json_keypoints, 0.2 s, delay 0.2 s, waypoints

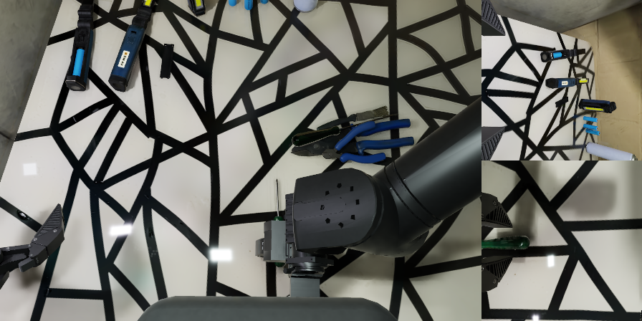R 184 -64 65, -3 0 -100, 3 100 0, 39. L 270 338 171, 80 -22 -56, -27 -96 -1, 108. Camera 145 2 846, 25 1 -97, 0 -100 -1
{"right": {"points": [187.5, -63.9, 184.5, 182.7, -93.3, 64.6, 184.7, -34.3, 64.6]}, "left": {"points": [174.4, 363.8, 238.9, 252.9, 276.3, 170.6, 287.1, 399.4, 171.7]}}

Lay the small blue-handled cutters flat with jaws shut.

{"right": {"points": [188.8, -65.0, 185.7, 183.8, -94.6, 65.8, 185.8, -35.1, 65.8]}}
